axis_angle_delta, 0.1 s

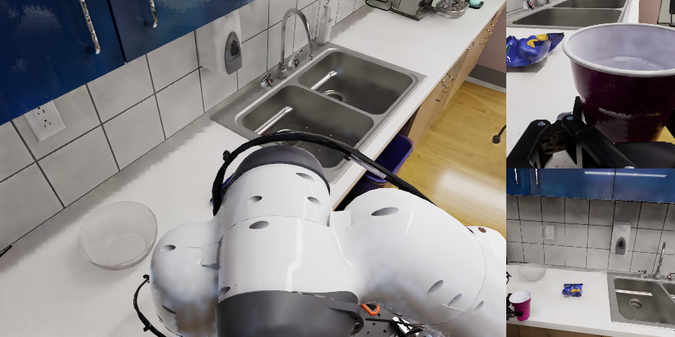R 392 -16 53, 23 -94 -23, -97 -24 -1, 73. Camera 130 334 881, 44 -54 -72, -78 -63 0

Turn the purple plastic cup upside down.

position: 2.7 -0.6 2.6; rotation: -0.38 0.72 0.58 0.4
